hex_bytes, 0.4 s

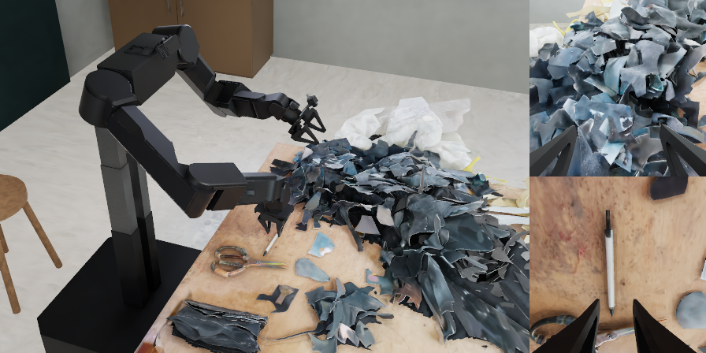R 28 1201 1466, 0 100 0, 91 0 -41, 33. L 179 1066 1798, 80 53 -29, -35 1 -94, 81. Camera 1257, 0 56 83, 100 0 0

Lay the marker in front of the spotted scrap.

83B7D9823800800800A988008008008008008002F4
